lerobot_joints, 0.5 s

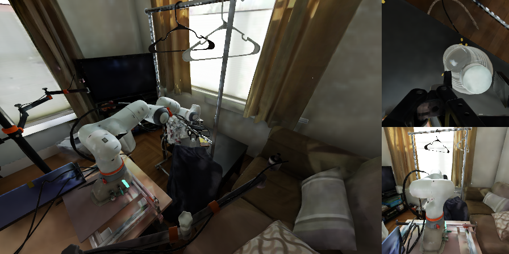R joints 6 76 -4 -52 0 117 -26, 717 29 189, -19 -9 -98, -50 87 2, 51. Camera -76 -652 1068, 61 55 -57, 67 -74 0
{"j1.pos": 6.0, "j2.pos": 76.4, "j3.pos": -4.3, "j4.pos": -51.7, "j5.pos": 0.5, "j6.pos": 117.2, "j7.pos": -26.4, "grip.pos": 57}

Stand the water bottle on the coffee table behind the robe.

{"j1.pos": 6.0, "j2.pos": 76.1, "j3.pos": -4.4, "j4.pos": -52.4, "j5.pos": 0.7, "j6.pos": 117.0, "j7.pos": -25.4, "grip.pos": 0}
